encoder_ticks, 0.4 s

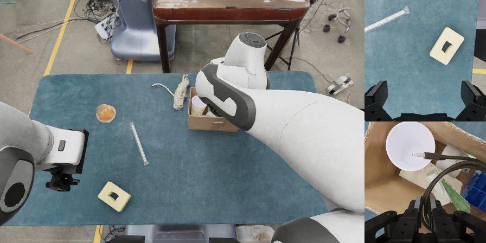R joints -1 19 8 -112 8 128 -64, 592 -149 169, -7 14 -99, 37 -92 -16, 8. L joints 1 -41 0 -153 0 112 44, 333 255 319, 1 1 -100, -100 -3 -1, 85. Camera 235 -34 863, 39 1 -92, 2 -100 -1
2040,2270,2140,772,2133,3508,1314,8,2058,1582,2044,312,2049,3322,2552,85

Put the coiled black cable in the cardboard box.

2025,2294,2146,780,2159,3512,1287,0,2058,1582,2044,312,2049,3322,2552,85
